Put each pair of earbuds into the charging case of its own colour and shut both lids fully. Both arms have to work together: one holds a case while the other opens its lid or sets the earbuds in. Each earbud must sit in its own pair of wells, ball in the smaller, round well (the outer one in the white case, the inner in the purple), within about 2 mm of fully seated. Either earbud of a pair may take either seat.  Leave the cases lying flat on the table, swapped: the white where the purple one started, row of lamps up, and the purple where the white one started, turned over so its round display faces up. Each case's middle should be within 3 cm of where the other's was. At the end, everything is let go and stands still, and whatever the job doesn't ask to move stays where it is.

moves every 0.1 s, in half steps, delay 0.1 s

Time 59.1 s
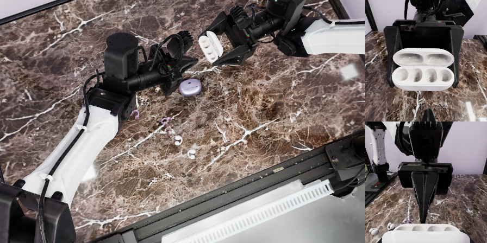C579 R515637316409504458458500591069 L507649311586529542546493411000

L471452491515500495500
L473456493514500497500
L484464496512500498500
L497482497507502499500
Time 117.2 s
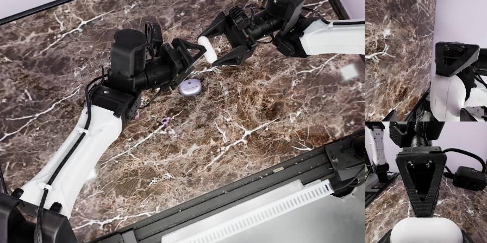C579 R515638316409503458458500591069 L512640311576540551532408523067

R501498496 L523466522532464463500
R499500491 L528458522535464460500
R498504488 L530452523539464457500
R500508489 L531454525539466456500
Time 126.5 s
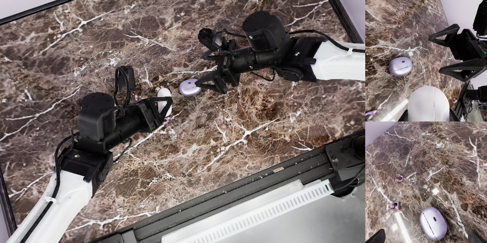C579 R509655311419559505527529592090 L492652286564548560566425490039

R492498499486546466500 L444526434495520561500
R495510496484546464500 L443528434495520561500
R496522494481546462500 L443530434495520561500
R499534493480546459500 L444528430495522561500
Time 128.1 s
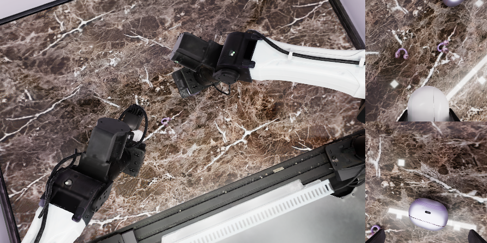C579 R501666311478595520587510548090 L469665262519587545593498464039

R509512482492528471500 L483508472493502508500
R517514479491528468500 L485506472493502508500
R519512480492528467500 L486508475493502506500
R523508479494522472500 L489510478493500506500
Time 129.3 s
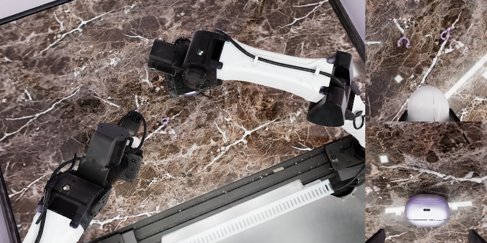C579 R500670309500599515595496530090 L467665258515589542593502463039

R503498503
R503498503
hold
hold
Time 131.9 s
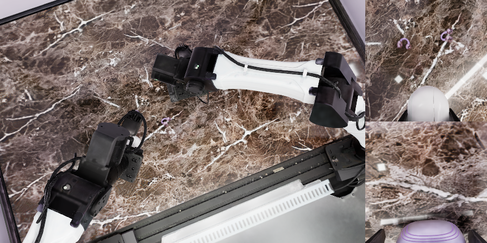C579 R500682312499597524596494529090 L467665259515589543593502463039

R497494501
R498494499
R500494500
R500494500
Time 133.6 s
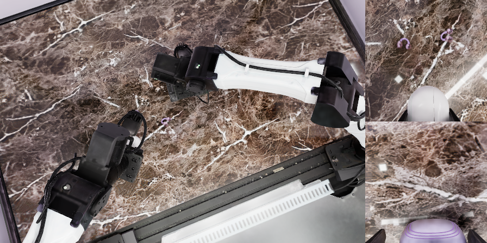C579 R500681312498597524595495529087 L467665259515589543593502463039

R498502499500500500492
R498502499500500500492
R496502499500500500492
R498502499500500500492
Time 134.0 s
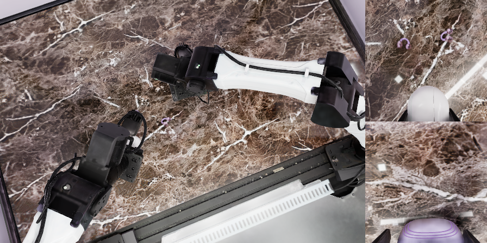C579 R500681312499597524595494529076 L467665259515589543593502463039

R498502499500500500492
R500504500500500500492
R500506500500500500492
R500506500500500500492
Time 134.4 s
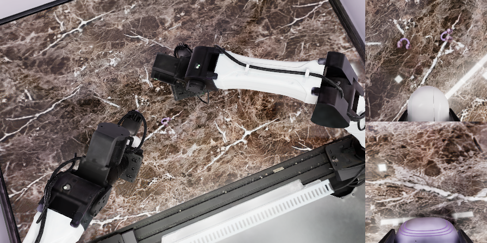C579 R500681312498597524595494530066 L467665259515589543593502463039

R500506500500500500492
R500506500500500500495
R500504500500500500495
R500506500500500500506
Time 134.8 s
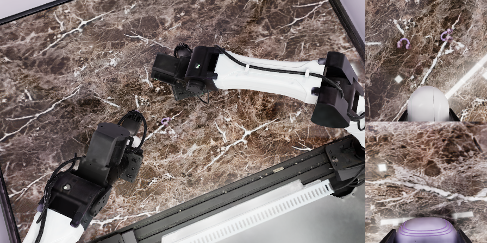C579 R500681312498597524595494530065 L467665259515589543593502463039

R500504500
R500504500
R503506499
R503506499
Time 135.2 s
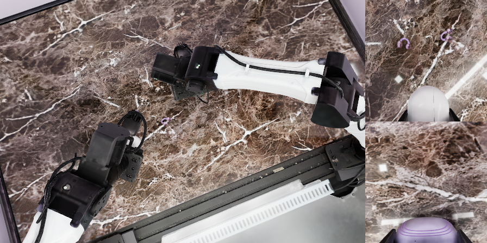C579 R499681312498597525595495530065 L467665259515589543593502463039

R503506499
R503504499
R503504499
R503504499
R503504499
R503504499
R503504499
R503504499
R503504499
R503504499
R503504499
R503504499
R505476498
R505450498
R515438491486508503500
R520424487473514508500
R525422482464522516500
R528412479458530520500
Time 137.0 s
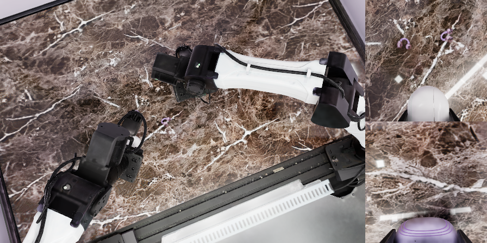C579 R502680309501598519595494529065 L467665259515589543593502463039

R532408485457534521500 L519506523500502500500
R533416483457534521500 L538514545500504500500
R527434481461528517500 L544514557
R526440478461526517500 L558500575508506497500
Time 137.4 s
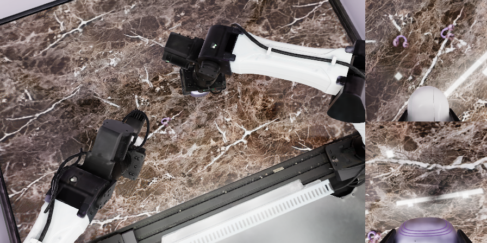C579 R507671308495600501598504517065 L468670260514591538593501462039

R522440477461526517500 L564486588514506493500
R523442481465526516500 L561482585514504493500
R519432484465526518500 L563490586513504494500
R517430483464528520500 L564494582511504494500
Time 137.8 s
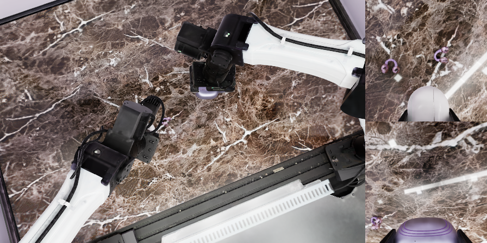C579 R512669306492599486599508506065 L475673269515591537591501460039

R516434483467526519500 L560490576510504496500
R518434481465526518500 L560492580510506496500
R516432481462526519500 L562492581510506496500
R513436484465524518500 L558492575510506496500
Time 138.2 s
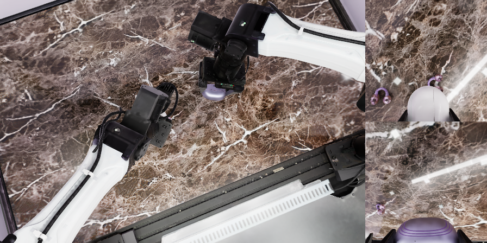C579 R516665304487595473599512494065 L483676279517591537591501458039

R515434484464526520500 L562496577509506495500
R513432484461528521500 L564496576508506497500
R512434481464526520500 L560492571508506497500
R511430483463526522500 L560496570505508498500
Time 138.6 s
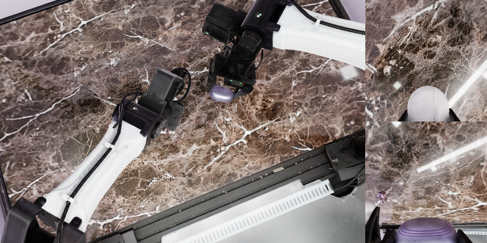C579 R521662303480590461597513481065 L490679290518590539590501456039

R511428483463526522500 L558500564505508498500
R509434484464524520500 L555498561503508499500
R513428484461528523500 L550508552503508499500
R515424480456530523500 L547514543502508501500
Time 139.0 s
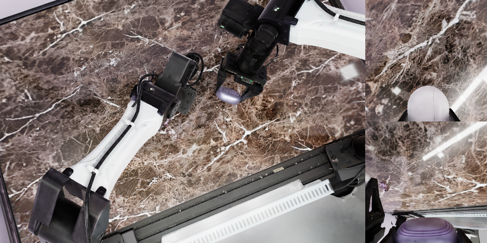C579 R525658301472582451594514469065 L498681300520590540589501455039

R522422477451532525500 L534518529502508501500
R520414478448534527500 L526520517502508501500
R520414478448534528500 L517518507502506501500
R518414477446534528500 L516514509505506498500
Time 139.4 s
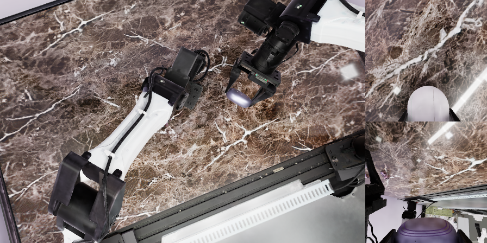C579 R532654298460570441588511453065 L501687304519591538589501454039

R515416478448532527500 L515506510507506499500
R511418483451528525500 L514502508507506499500
R507422488458524524500 L512502503504506500500
R500434494468518521500 L511502500503506499500
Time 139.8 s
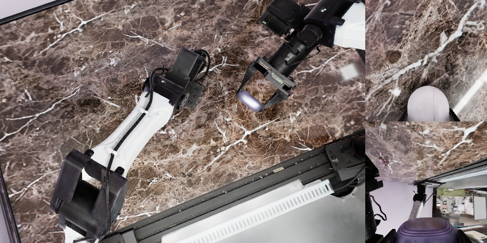C579 R537649295447555436579506439065 L502688305520590539589501454040

R500440496471516518500 L511502500
R499442497474514517500 L510502497
R501442496474514517500 L510504497
R503442497474514517500 L508504497
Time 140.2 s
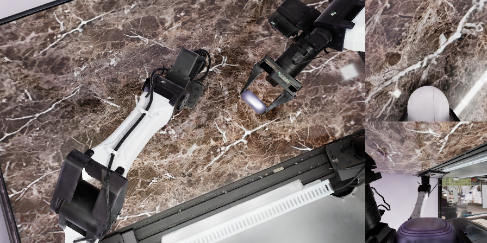C579 R539647294441547435575502434065 L502688305520589540588501453040

R505442498474514517500 L505502498
R505444498475512518500
R500448500481510516500
R497452503483506515500
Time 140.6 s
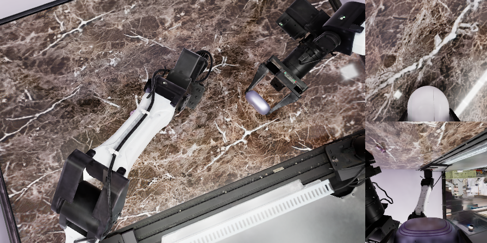C579 R541645293436541435571499430065 L503688305521589540587502451040

R494454504488504514500
R494458504488504513500
R496460505488504513500
R496460505488504513500
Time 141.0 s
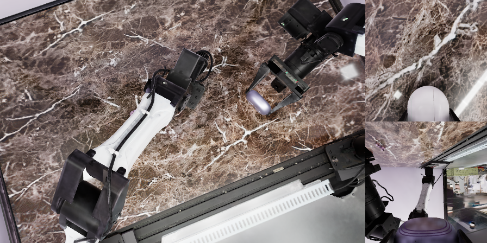C579 R541644293435539435570498429065 L503688305521589540587501451040

R497464503491502511500
R497470501494500509500
R496480500497500507500
R497486501
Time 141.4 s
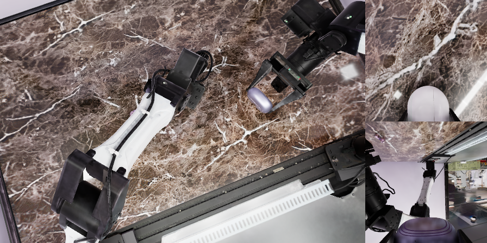C579 R541641293433534434569498428065 L503688305521589540587501451040

R497490503
R499494504
R499498504
hold
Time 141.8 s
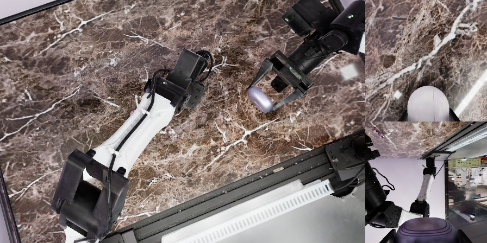C579 R540639293432532434569499428065 L503688305521589540587501451040

hold
hold
L498500499499500502521
L498500499499500502521
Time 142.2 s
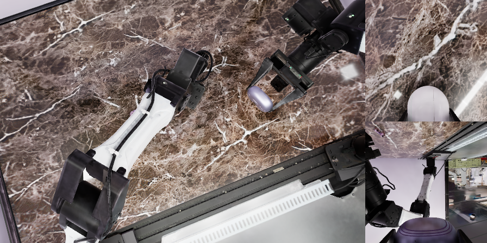C579 R540639293432532434569499428065 L503688305521589540587501451042

L498500499499498502516
hold
hold
hold
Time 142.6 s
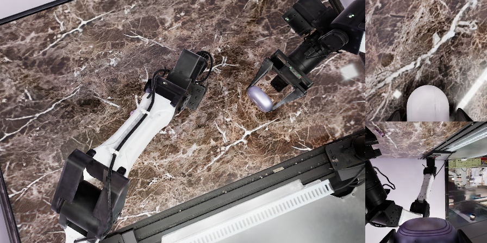C579 R540639293432532434569499428065 L503689305521589539587501451060

L499498504
L500496504
L497472501
L497448497
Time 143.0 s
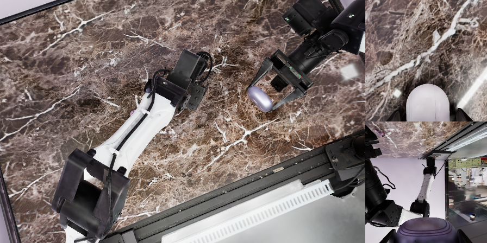C579 R540639293432532434569499428065 L503689304521590539587501451060

L500426489505500498500
L502404484506502496500
L518384471519506486500
L535368462531512476500
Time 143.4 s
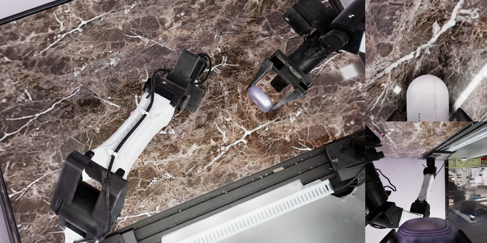C579 R540639293432532434569499428065 L501687302520591536587501451060

L539380462534512475500
L554384468540516471500
L562390473542516465500
L553406476538514470500
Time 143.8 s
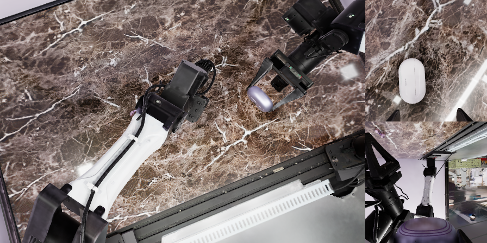C579 R540639293432532434569499428065 L504676294528585544585500447060

L558396474539516466500
L562382473545518462500
L555390475542516465500
L558384469543516463500
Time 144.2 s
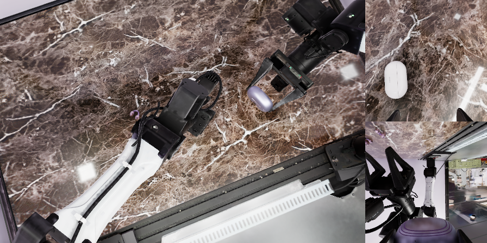C579 R540640293432533435569499428065 L509670288539577551581499441060

L563378472544518460500
L554390472540516464500
L555386466541516463500
L558380463544518461500
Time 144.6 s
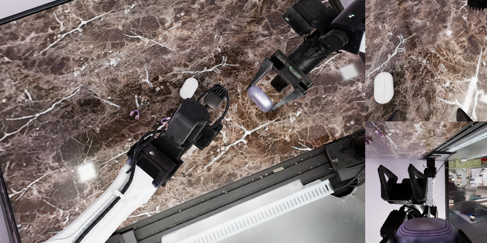C579 R540640293432533435569499428065 L516663282550564558576498435060

L551388464540516464500
L551388469540516464500
L549392479538514466500
L544400481534512469500
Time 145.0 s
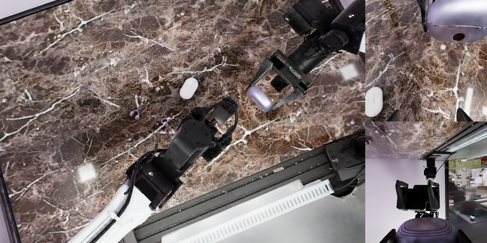C579 R540640293432533435569499428065 L522655277561551561571499430060

L538410485530510473500
L534418496524508477500
L528426505521506480500
L526434510517504483500
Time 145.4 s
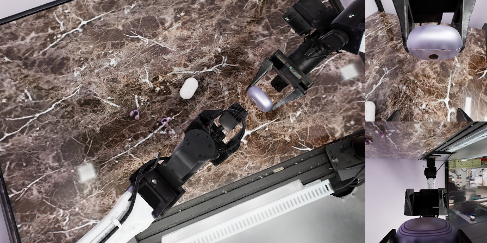C579 R540640293432533435569499428065 L527651276566543562569499427060

L527436513517504485500
L532438517517504485500
L535440521516504487500
L536446519513504488500
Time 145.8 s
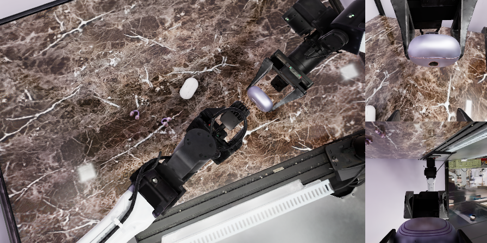C579 R540640293432533435569499428065 L528649277567541563569499427060

L529448514513504488500
L524448510513504488500
L519452506513502490500
L519452506513502490500
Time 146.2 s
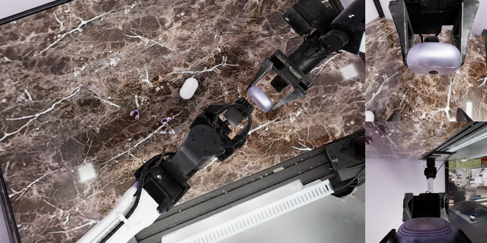C579 R540640293432533435569499428065 L530649278567540563569499427060

L519452506513502490500
L519452507513502488500
L514454508513502490500
L510466506509502493500
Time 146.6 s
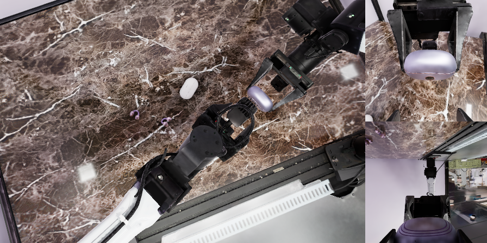C579 R540640293432533435569499428065 L532646279568537563568499427060

L505480504506502496500
L502490501
hold
hold
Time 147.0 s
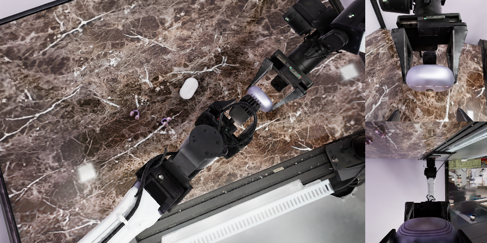C579 R540640293432533435569499428065 L533642280569533564568500427060

L499504497
L499502497
L499504497
L499502497
L499504497
L499504497
L499504497
L499502497
L498502499
L496502499
L496502499
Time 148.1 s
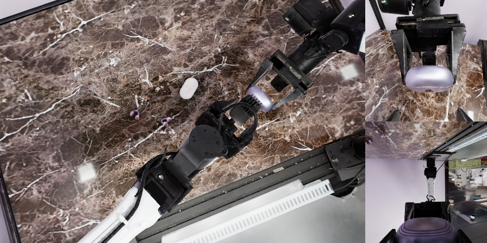C579 R540640293432533435569499428065 L533642280570533564567500426060

L496504499
L496504499
L496504499499498502460
L496502499500498500460
L498502499500498500460
L498502499500498500479
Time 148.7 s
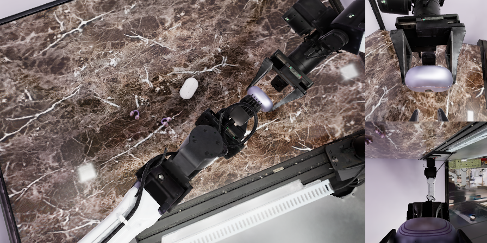C579 R540640293432533435569499428065 L533642280570533564567500426018

L498504499500498500486
L496504499
hold
hold
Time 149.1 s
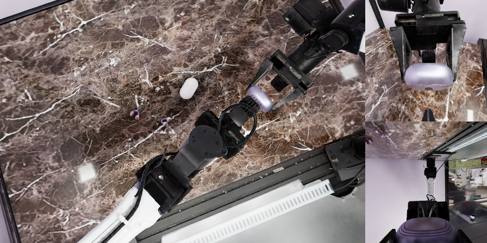C579 R540640293432533435569499428065 L533643279570534563567500426000

L509490506
L515488510503500497500
L520486515
L517486516
L522486520505500498500
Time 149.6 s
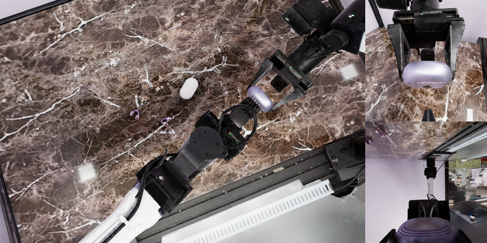C579 R540640293432533435569499428065 L533644279570534563567500426000

L523490522
L527492524505502498500
L526494526505502498500
L523494522
